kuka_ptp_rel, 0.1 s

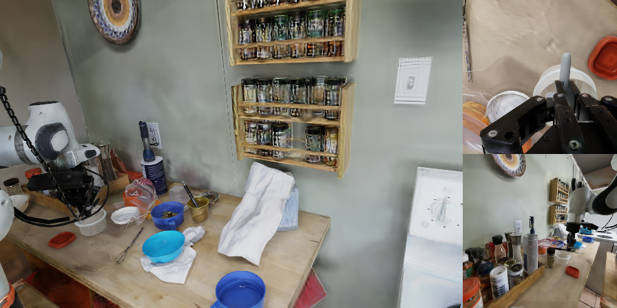R joints 20 -7 15 -160 2 160 1, 331 227 92, 8 4 -100, -54 84 -1, 10. Camera -64 -601 547, 77 53 -36, 54 -84 -8

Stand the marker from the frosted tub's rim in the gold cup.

PTP_REL {A1 -1.04, A2 -1.47, A3 -2.23, A4 1.72, A5 2.10, A6 -4.29, A7 1.58}
GRIP(0.2)
